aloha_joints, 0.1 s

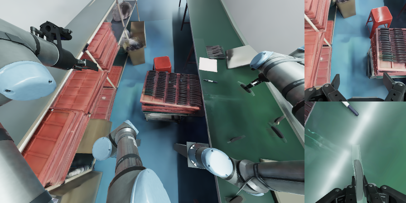R joints -112 -106 -95 -69 90 -54, 493 -644 420, 0 0 -100, 53 -85 0, 17. L joints -45 -54 -109 -85 71 42, 376 372 679, 47 1 -88, 0 -100 -2, 88. Camera 76 4 1009, 39 8 -92, 9 -99 -5
[-0.779, -0.946, -1.909, -1.487, 1.242, 0.726, 1.00, -1.951, -1.852, -1.663, -1.199, 1.573, -0.941, 0.19]

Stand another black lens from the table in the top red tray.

[-0.779, -0.946, -1.909, -1.487, 1.242, 0.726, 1.00, -1.743, -1.710, -1.847, -1.158, 1.573, -0.830, 0.00]
